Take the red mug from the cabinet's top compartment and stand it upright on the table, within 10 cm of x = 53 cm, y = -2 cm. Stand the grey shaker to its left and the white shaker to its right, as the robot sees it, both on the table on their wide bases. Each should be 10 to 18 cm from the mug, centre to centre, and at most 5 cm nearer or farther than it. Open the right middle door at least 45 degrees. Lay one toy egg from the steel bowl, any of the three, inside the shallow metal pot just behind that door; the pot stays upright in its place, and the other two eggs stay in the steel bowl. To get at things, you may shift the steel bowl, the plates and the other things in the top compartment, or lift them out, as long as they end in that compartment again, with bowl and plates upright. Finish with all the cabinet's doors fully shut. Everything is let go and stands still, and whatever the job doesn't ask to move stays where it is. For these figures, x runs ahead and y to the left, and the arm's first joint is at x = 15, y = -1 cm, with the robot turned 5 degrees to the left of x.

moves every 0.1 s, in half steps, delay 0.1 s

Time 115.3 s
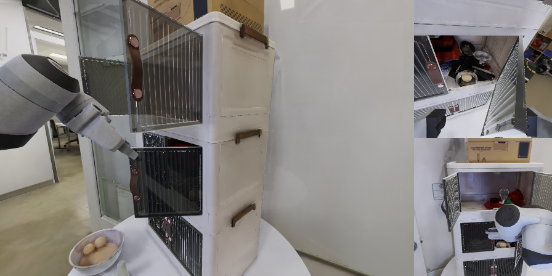C512 R449539362567571522544486411077e395454246

R510502602510470507500
R517504595510470507500
R533504594508470509500
R539504588508470509500
R539504576507474508500
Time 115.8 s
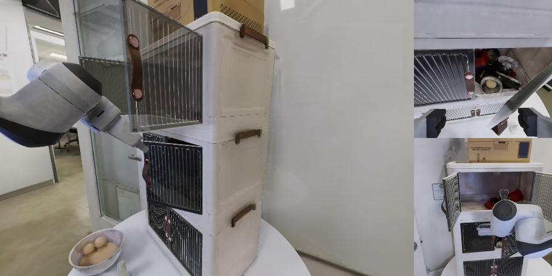C512 R449539378558572538560494420077e402451258

R540504564504476505500
R535502553502478504500
R528498543502480501500
R525496533500484500500
R522494524500486497500
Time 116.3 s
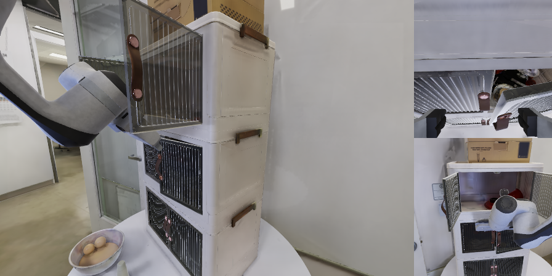C512 R454541389549574546568501426077e410449269

R520494520500488497500
R520492517501490496500
R523494517501490496500
R523494517501492496500
R523494517501492496500
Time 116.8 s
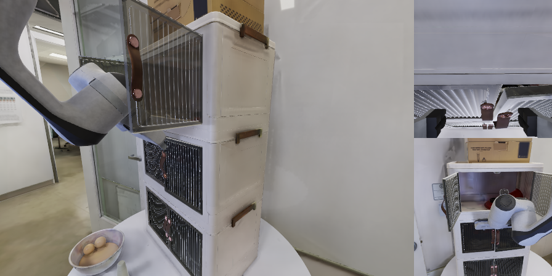C512 R456541392548574546569501428077e413449272

R523494517501492496500
R519494514501492496500
R514494511500492497500
R512494507501492498500
R512494507501492498500
